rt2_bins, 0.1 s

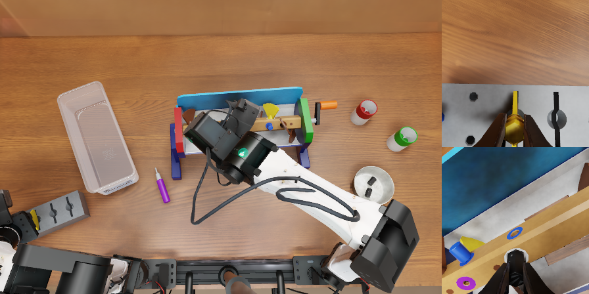R 320 20 207, 63 3 -77, -34 -89 -31, 13. L 139 525 102, 52 19 -83, 37 -93 2, 13. Camera 29 40 917, 33 -1 -94, -2 -100 1

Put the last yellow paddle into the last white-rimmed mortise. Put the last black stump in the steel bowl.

0 126 128 128 128 128 128 238 128 123 128 123 129 128 255
